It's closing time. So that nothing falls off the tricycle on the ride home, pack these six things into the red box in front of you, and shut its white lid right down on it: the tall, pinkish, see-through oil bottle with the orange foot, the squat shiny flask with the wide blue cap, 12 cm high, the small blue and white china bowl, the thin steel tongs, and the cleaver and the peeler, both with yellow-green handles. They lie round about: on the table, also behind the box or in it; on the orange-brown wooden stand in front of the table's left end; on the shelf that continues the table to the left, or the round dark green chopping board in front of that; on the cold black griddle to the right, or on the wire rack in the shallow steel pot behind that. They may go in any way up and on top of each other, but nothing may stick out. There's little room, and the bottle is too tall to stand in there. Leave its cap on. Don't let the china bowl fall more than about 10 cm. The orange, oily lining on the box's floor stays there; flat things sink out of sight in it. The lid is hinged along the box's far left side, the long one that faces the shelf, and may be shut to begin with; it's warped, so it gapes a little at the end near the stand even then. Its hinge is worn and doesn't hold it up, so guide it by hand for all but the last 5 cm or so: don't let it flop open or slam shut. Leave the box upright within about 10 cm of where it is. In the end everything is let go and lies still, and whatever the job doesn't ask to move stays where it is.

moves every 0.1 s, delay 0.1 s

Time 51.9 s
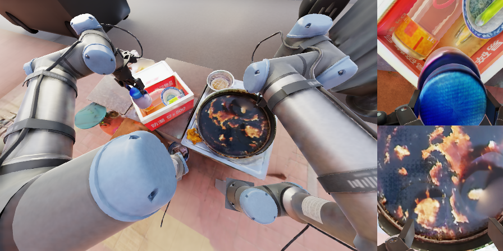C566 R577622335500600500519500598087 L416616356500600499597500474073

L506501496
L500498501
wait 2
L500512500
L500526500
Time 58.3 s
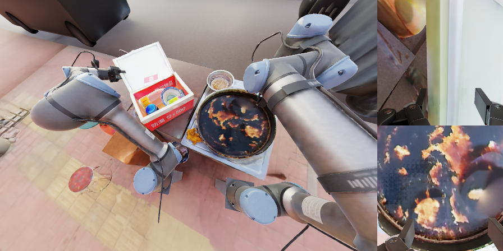C566 R577622335500600500519500598087 L362638428559557556568427503059

L508450482515517514500
L510450479516518515500
L511451475517518515500
L514454470518519516491
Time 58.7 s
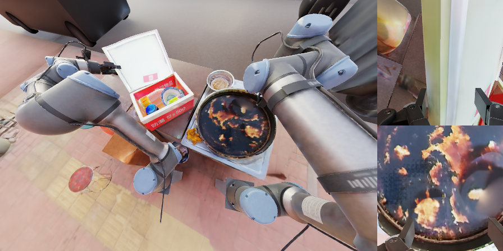C566 R577622335500600500519500598087 L365621421561557554577442474060

L515456466519519516491
L519461461520521517488
L521464458521522518495
L525469454522523519491
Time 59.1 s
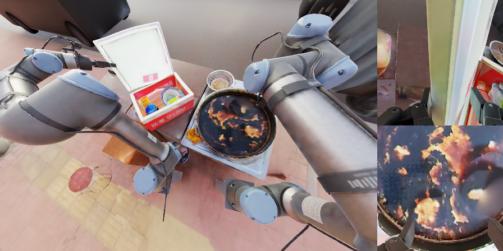C566 R577622335500600500519500598087 L371606408563557552576469443048

L527473451523523519495
L529479447524524519492
L530482445525524519500
L533489443525525519500
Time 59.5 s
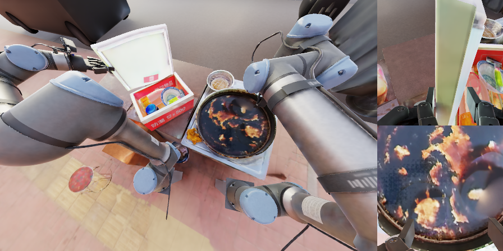C566 R577622335500600500519500598087 L381597391565557550558506419040

L534494442525524519500
L536503441525524519500
L536508440524523518500
L537517440523523517506
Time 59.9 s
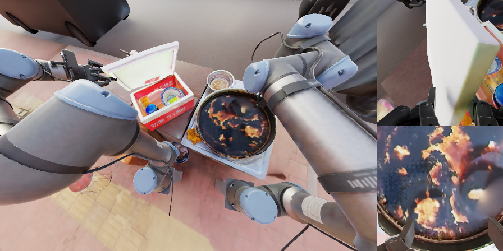C566 R577622335500600500519500598087 L394595369566557548525544414038

L537523441522522516506
L536533443522521515508
L536539444521520514500
L533549447519519513500
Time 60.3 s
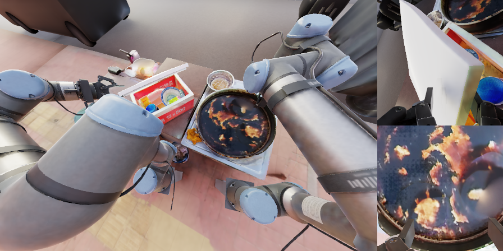C566 R577622335500600500519500598087 L407605348568557546491568428045

L532554450518518512500
L526557460517516511500
L522557466516515510500
L515555478513513509500
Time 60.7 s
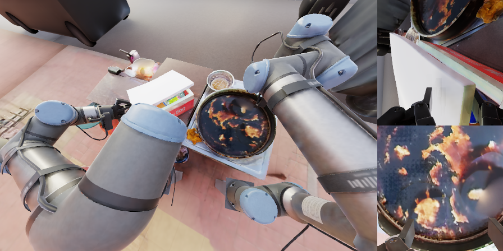C566 R577622335500600500519500598087 L418625331569557544466580450047

L510553484511512507500
L506547491510510506500
L504544493509509505500
L502526496505505503500
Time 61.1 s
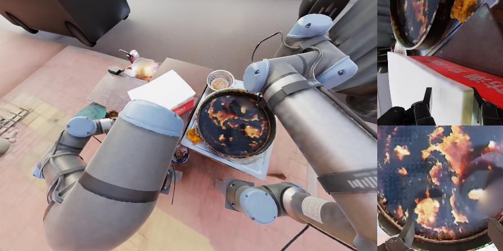C566 R577622335500600500519500598087 L421643326570557542453582467047

L501511498
hold
hold
hold
L490493494500500500518
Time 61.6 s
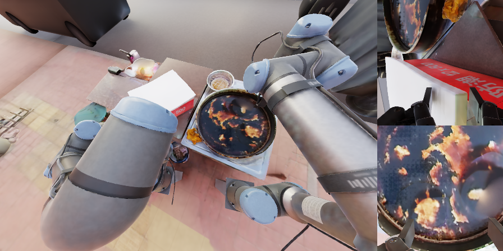C566 R577622335500600500519500598087 L422648325571557542451582471047

L480485488500500500518
L464469479501500501539
L456459474500500500526
L453449473500500500522
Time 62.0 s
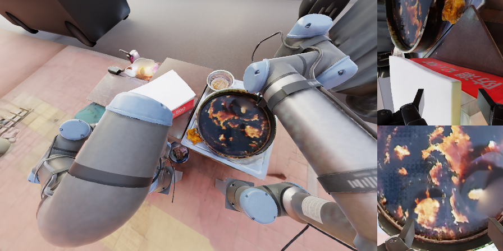C566 R577622335500600500519500598087 L414641320571557542450582471072

L457448475500500500508
L468457482
L476468486
L489485494
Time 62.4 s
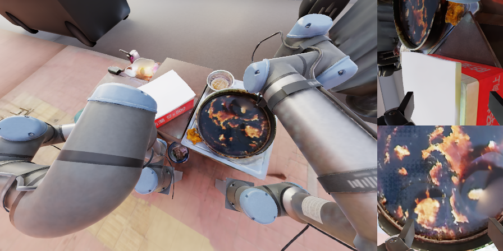C566 R577622335500600500519500598087 L399624312570557542450582471087

L495494497
hold
hold
hold
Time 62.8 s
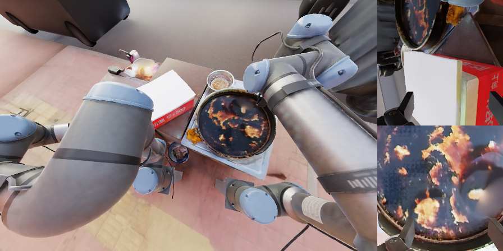C566 R577622335500600500519500598087 L397621310570557542450582471087

hold
hold
hold
hold
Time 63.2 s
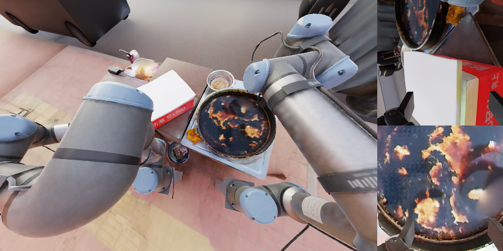C566 R577622335500600500519500598087 L397621310570557542450582471087

hold
hold
hold
hold
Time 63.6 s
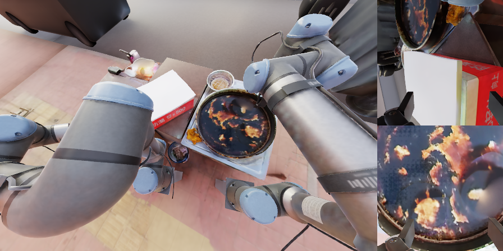C566 R577622335500600500519500598087 L397621310570557542450582471087

hold
hold
hold
hold
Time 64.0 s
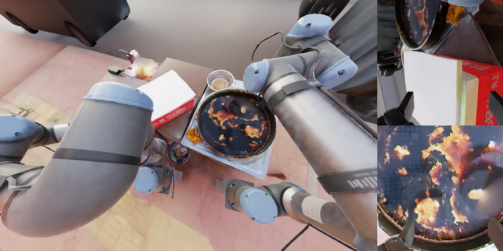C566 R577622335500600500519500598087 L397621310570557542450582471087

done
